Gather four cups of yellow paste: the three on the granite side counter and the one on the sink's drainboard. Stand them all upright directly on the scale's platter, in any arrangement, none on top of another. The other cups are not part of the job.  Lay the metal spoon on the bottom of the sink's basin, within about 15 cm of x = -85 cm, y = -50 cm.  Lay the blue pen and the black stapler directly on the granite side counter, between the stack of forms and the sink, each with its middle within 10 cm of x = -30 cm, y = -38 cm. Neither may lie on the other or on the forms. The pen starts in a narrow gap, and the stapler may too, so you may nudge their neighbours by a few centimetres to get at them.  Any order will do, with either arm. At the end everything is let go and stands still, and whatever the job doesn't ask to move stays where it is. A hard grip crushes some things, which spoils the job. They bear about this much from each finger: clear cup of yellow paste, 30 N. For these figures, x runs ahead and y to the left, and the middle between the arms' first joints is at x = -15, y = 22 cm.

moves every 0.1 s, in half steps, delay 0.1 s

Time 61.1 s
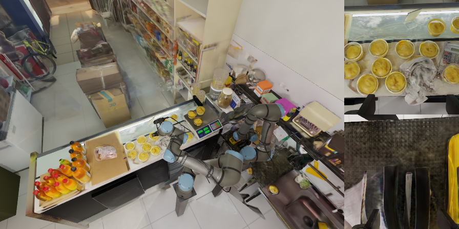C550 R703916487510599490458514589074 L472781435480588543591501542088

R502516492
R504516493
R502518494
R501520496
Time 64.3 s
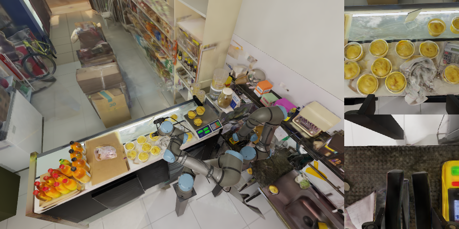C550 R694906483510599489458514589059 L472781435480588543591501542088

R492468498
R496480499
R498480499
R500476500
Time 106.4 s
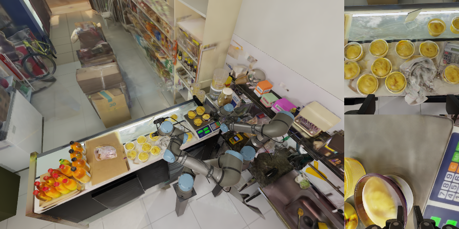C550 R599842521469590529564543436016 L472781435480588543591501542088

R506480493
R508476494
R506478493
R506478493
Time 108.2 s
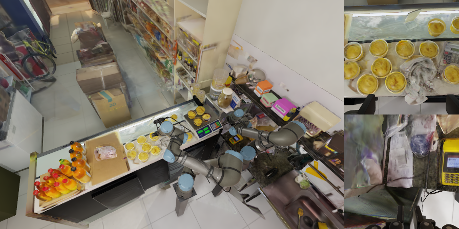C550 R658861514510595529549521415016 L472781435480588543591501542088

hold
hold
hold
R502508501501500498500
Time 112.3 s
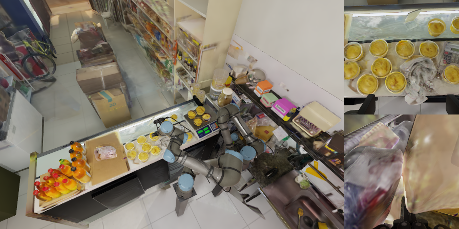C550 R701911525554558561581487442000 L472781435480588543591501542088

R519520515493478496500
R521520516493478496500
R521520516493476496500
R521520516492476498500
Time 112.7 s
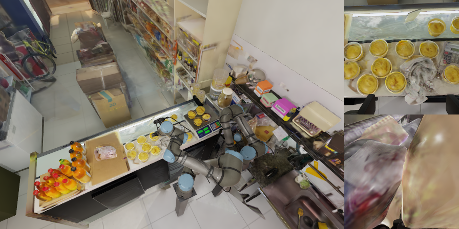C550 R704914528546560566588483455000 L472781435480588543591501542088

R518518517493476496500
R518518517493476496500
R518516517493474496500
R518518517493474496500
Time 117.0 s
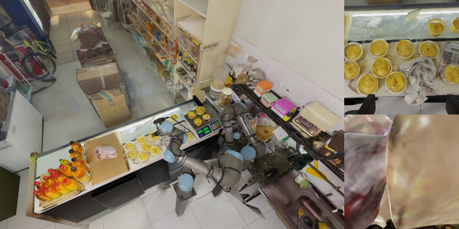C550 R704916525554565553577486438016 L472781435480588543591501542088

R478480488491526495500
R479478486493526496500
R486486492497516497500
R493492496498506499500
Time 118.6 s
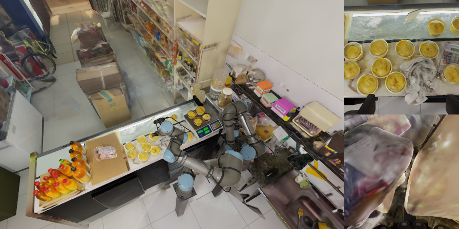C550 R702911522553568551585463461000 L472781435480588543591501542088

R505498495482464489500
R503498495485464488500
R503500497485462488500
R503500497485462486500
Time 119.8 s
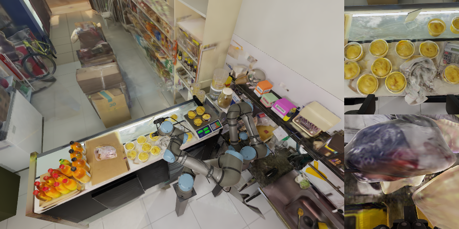C550 R703910521531573561572440534000 L472781435480588543591501542088

R501500502490462485500
R501500504492462483500
R500500506492462483500
R501500504492464483500
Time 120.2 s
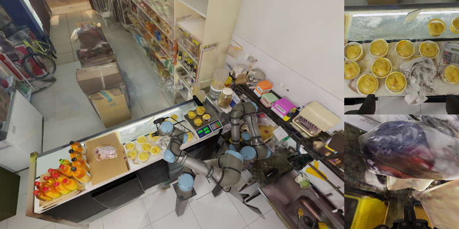C550 R704910521524574563555436553000 L472781435480588543591501542088

R502502507492464483500
R502502509492462483500
R503504513494462484500
R504504516494462484500
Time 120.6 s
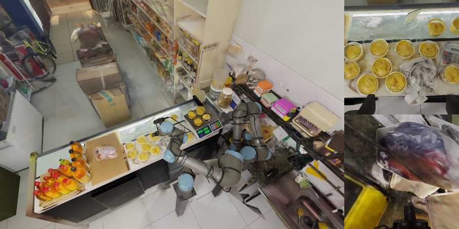C550 R704911522516575564534435568000 L472781435480588543591501542088

R507506521496464484500
R510506525495464486500
R505504518498476491500
R505504518499484496500
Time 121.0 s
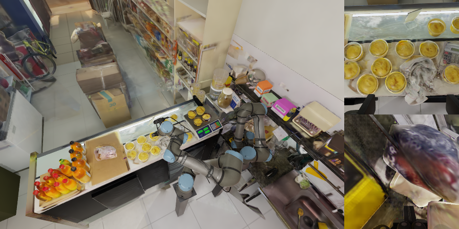C550 R706912526509576565513435575000 L472781435480588543591501542088

R505504518499488498500
R509506519499486498500
R507504519500488500500
R506504516500492500500
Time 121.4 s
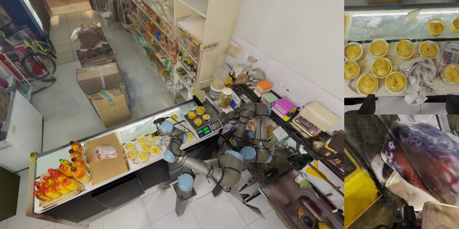C550 R707913529505576565506435576000 L472781435480588543591501542088

R506504516499494502500
R507502514500494500500
R507502514
R505500512499496502500
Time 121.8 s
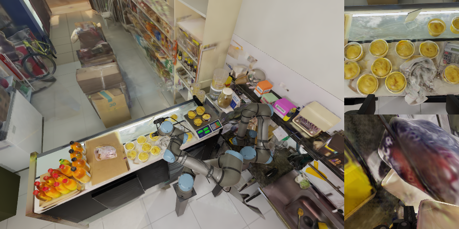C550 R708914531502576565504435576000 L472781435480588543591501542088

R505500512
R506500510499496502500
R504502509
R504502509499498502500
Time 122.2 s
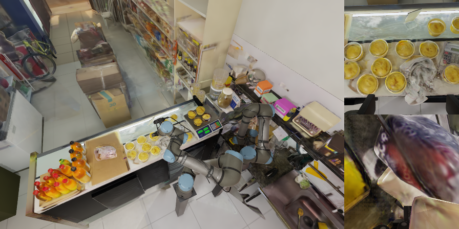C550 R709914533500577564503436577000 L472781435480588543591501542088

R502500509
R502500507
R503500505502498501500
R503500505
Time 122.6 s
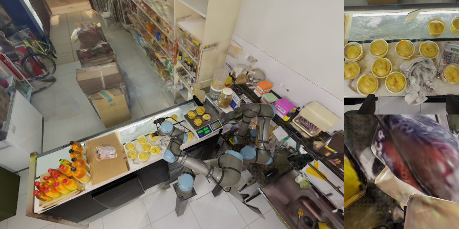C550 R709914534499577564504436577000 L472781435480588543591501542088

R503500505499498502500
R503502505
R504500507
R502500507501498502500
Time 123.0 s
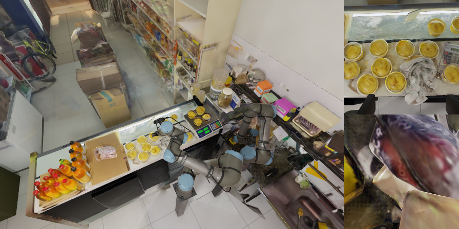C550 R710915535498577564504436577000 L472781435480588543591501542088

R503500505
R503500505
R503502505
R502502507
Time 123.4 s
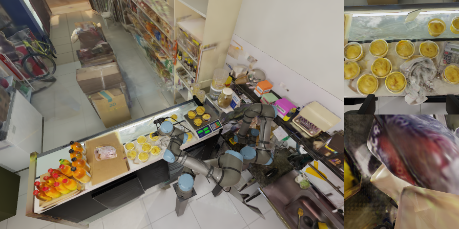C550 R710915536497577564504436577000 L472781435480588543591501542088

R503502505499498502500
hold
hold
hold
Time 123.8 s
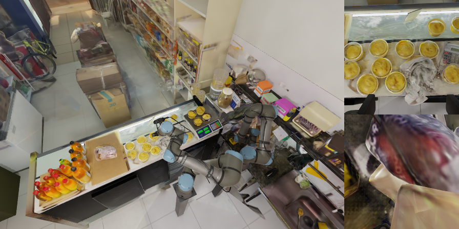C550 R710915536495577564504436577000 L472781435480588543591501542088

hold
R500508508
R500516516
R499524520
R497524518
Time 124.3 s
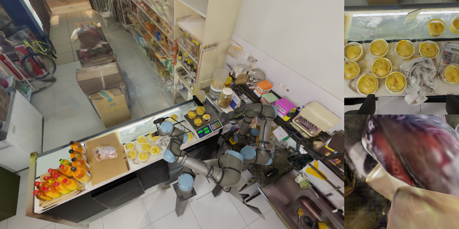C550 R710917539496576564504436577000 L472781435480588543591501542088

R496522514
R497518512
R497516510
R497516510
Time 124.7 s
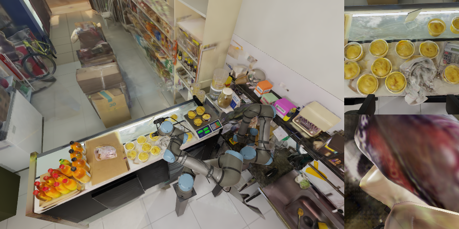C550 R710920541496576564504436577000 L472781435480588543591501542088

R498514508
R498514506
R499512504
R499512504
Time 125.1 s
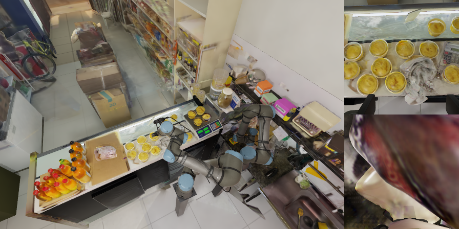C550 R710922543496577564504436577000 L472781435480588543591501542088

R499508502
R498508501
R498508501
R499508502
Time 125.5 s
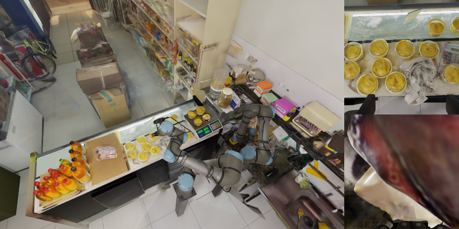C550 R710923543496577564504436577000 L472781435480588543591501542088

R500504500
R498504499
R499504498
R499504496
R500502494
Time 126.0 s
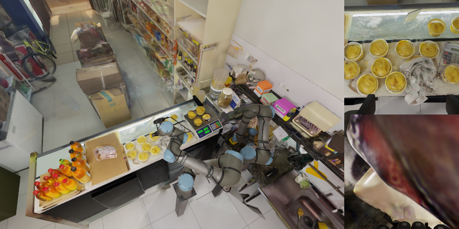C550 R710924543496577564504436577000 L472781435480588543591501542088

R500500492498500499500
R501500488
R503500488496500499500
R504500486
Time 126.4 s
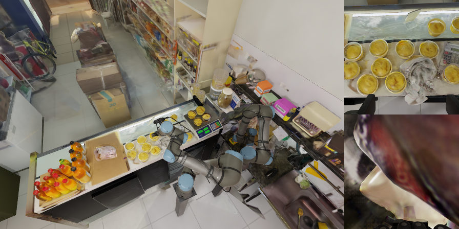C550 R710924542496577563504437577000 L472781435480588543591501542088

R504500485496500501500
R505500483
R505500483
R504500485498500499500
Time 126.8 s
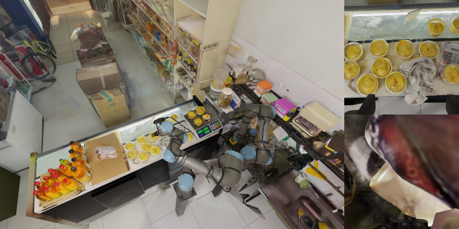C550 R711924539496579562504438579000 L472781435480588543591501542088

R504500485
R501500488496500499500
R501500490
R500500494
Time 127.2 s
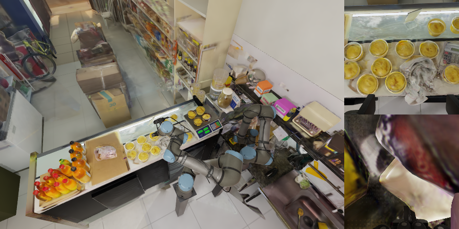C550 R711924537496580560504440580000 L472781435480588543591501542088

R501500496
R501498498
R501496498
R498488499
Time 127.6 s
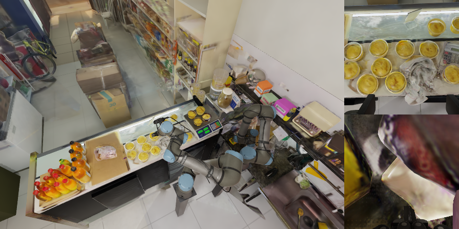C550 R711924536496580560504440580000 L472781435480588543591501542088

R498482499
R494480492502512501500
R490484485503524503500
R487484480505532503500
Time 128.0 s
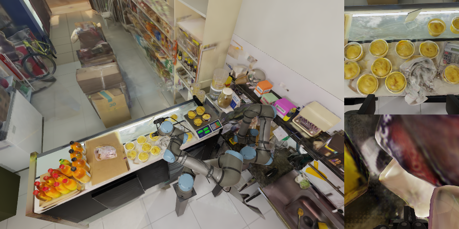C550 R711920535500579561509439579000 L472781435480588543591501542088

R487488478505532503500
R490490483503524503500
R492492483503522503500
R495492486505522503500
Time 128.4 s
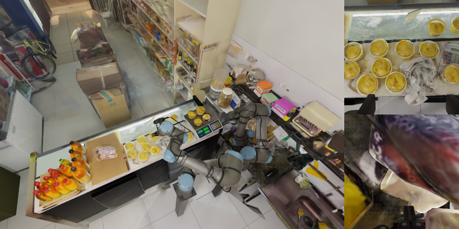C550 R709918532509577563524437574000 L472781435480588543591501542088

R494492484505524503500
R496496491503516503500
R497496489504514501500
R497496489504516501500
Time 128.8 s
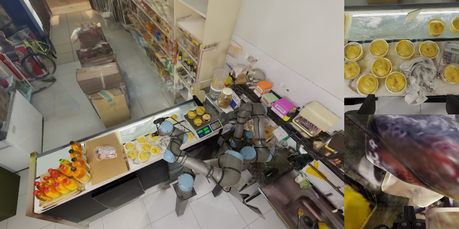C550 R708917530515576564533435569000 L472781435480588543591501542088

R495494486503520503500
R497494489503518503500
R496496491503518503500
R498496491503518503500
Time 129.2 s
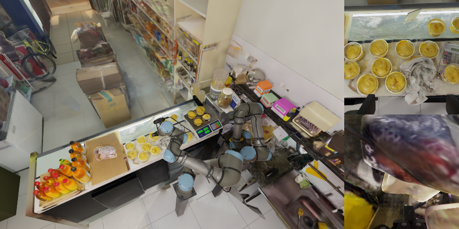C550 R708916528522574563542434563000 L472781435480588543591501542088

R498496491503516503500
R499496489503514503500
R498498491503512503500
R499498496501510502500
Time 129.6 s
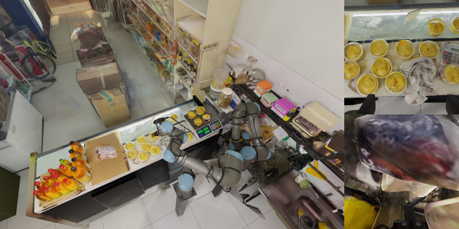C550 R708915526526573563549434557000 L472781435480588543591501542088

R499500496502510501500
R499498496502510501500
R498498493503512503500
R500498494503512503500
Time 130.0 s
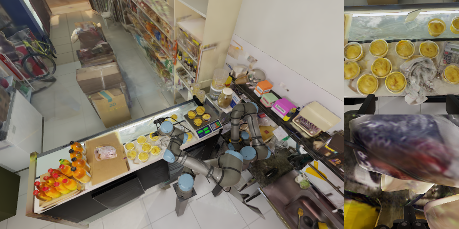C550 R708915525530573562553434552000 L472781435480588543591501542088

R498498493501512502500
R499496496501512502500
R499498496501508502500
R500496494505518505500
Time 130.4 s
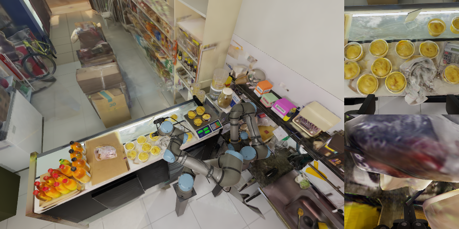C550 R708915525533572560558434547000 L472781435480588543591501542088

R501494490506528508500
R500496492505524505500
R501496498503510503500
hold
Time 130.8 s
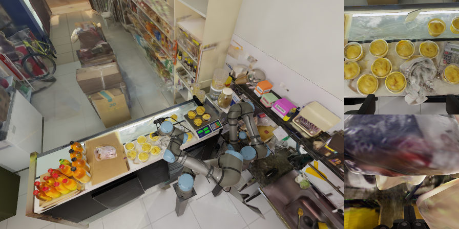C550 R708914523538572558566434537000 L472781435480588543591501542088

hold
hold
hold
R501500504504510509516
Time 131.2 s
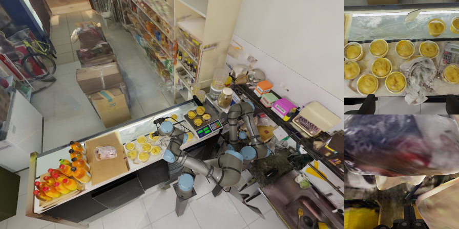C550 R708914523538572558566435537000 L472781435480588543591501542088

R506500510509520519516
R509498513514528526514
R509500513516528527500
R507500512516528527500
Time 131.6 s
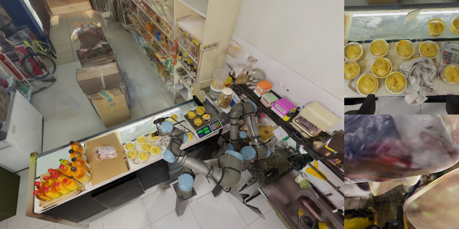C550 R709914525537573558579442523016 L472781435480588543591501542088

R507502512516528527500
R506502510514528526500
R506504510516530527500
R506506510516528525500
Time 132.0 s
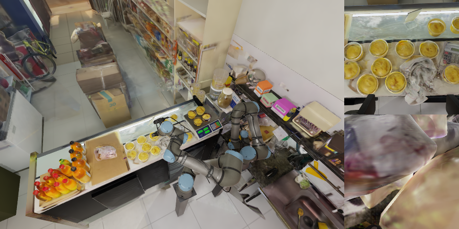C550 R710915527535574558590456503016 L472781435480588543591501542088

R506508510518528526500
R504512509516526525500
R504512509518528526500
R502514507518526526500
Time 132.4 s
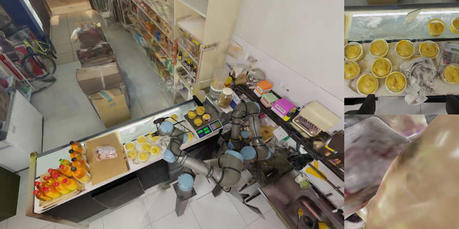C550 R711916529533573560594471483016 L472781435480588543591501542088

R503516505520526526500
R503520505522524527500
R502522507522524527500
R501520504519518522500
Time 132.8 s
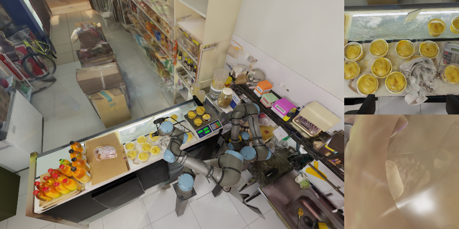C550 R711919530531569565593490465016 L472781435480588543591501542088

R499516504514514518500
R501510504508506508500
R505504505503502505500
R507500506
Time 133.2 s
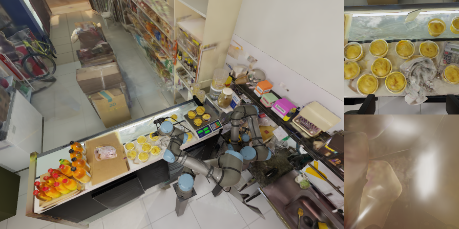C550 R712922530530568567592500460016 L472781435480588543591501542088

R509500506
R508500510
R508500508
R508498508
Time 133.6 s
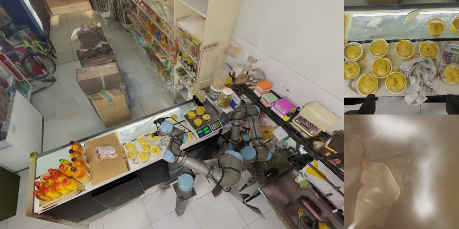C550 R713922531529568567592500460016 L472781435480588543591501542088

R510498509
R510496511
R510498509
R506498508
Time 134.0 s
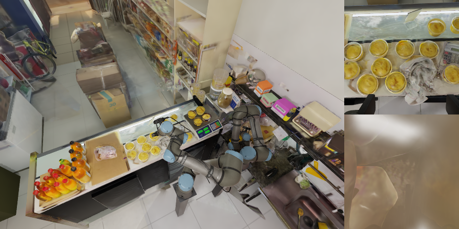C550 R714922533529568567592500460016 L472781435480588543591501542088

R507498506
R505500503
R504502501
R502504501
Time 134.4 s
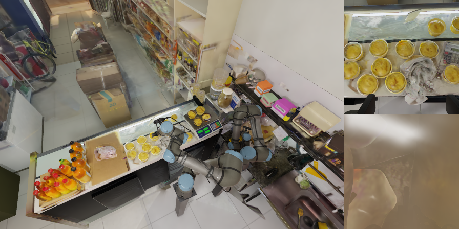C550 R715922534529568567592500460016 L472781435480588543591501542088

R502506501
R502508499
R500500500
R500500500
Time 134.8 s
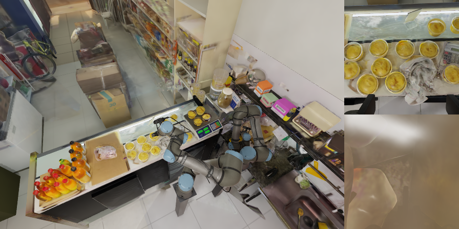C550 R715923534529568567592500460016 L472781435480588543591501542088

R498496499
hold
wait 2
R498500499500494500500
R498502499500490500500
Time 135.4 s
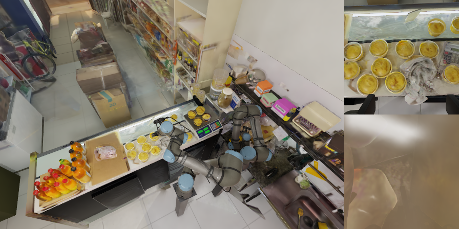C550 R714922533529568567592500460016 L472781435480588543591501542088

R498502499498488501500
R498504499498492501500
R499504502
R499502502
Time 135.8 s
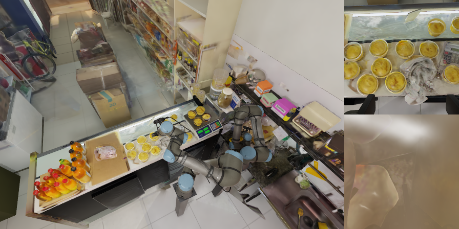C550 R714923533525569568594500466016 L472781435480588543591501542088

R501502504
R501504504
R501504504
hold
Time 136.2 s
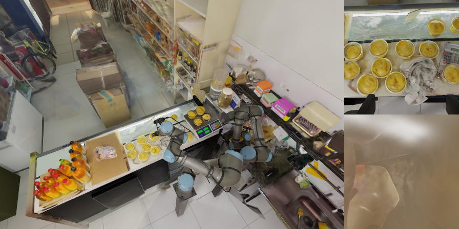C550 R714923534525569568594500466016 L472781435480588543591501542088

R500502500500500500484
R500502500500500500484
R500502500500500500485
R500500500500500500493
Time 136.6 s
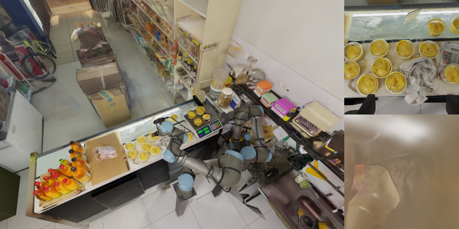C550 R714923534525569568594500466007 L472781435480588543591501542088

R500500500500500500493
R500500500500500500493
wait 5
R500498500
R500494500
R498490499
R497482495
R494478492
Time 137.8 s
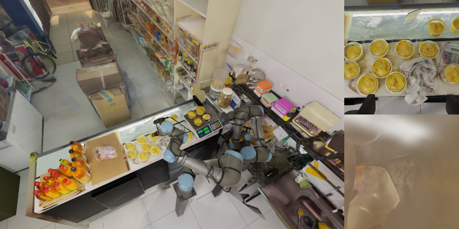C550 R714922534525569568594500466007 L472781435480588543591501542088

R492472490
R490470489
R490470489
R490470489
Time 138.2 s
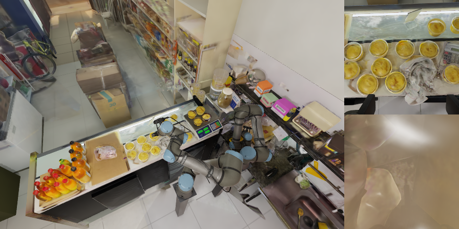C550 R713918531525569568594500466007 L472781435480588543591501542088

R490470489
R493468488
R492468490
R490468489
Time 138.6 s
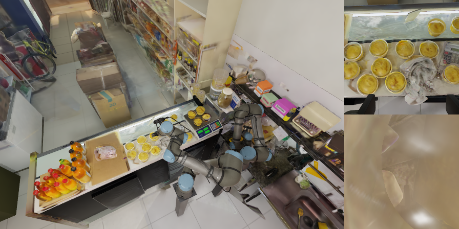C550 R711913529525569568594500466007 L472781435480588543591501542088

R493478494
R497490497
R501496502
hold
